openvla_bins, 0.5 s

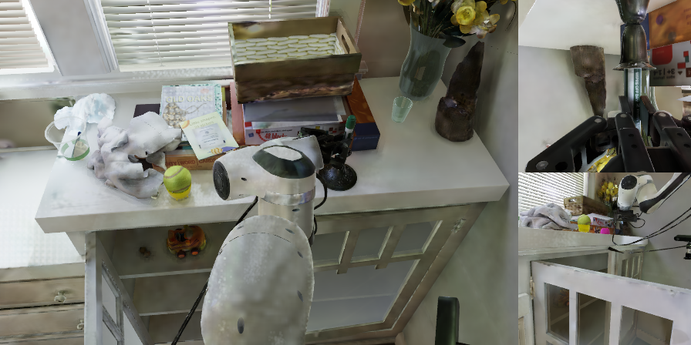R 188 -71 909, 74 -25 62, -63 -58 52, 16. Camera 757, 0 -67 -74

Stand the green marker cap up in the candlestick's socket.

126 135 133 136 134 122 0
